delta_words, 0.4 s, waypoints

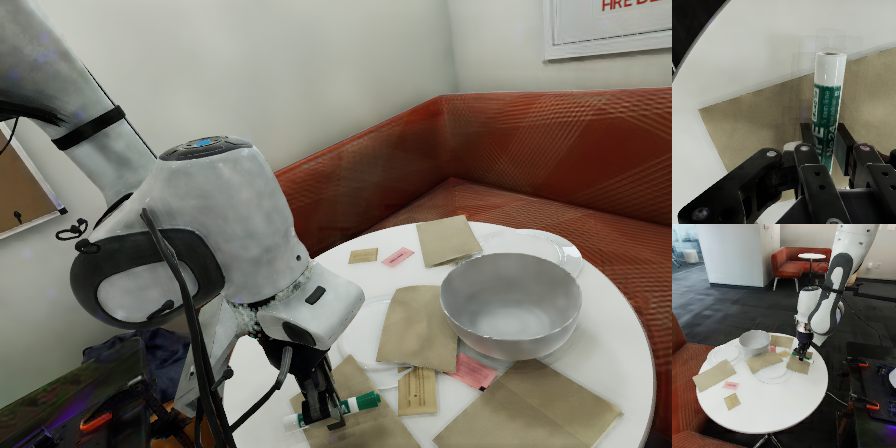R -122 391 290, 0 100 0, -14 0 99, 17. Camera 423, -14 45 88, 96 29 0

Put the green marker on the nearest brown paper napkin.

R right 6 down 14 near 2 tipaway 0 close 17
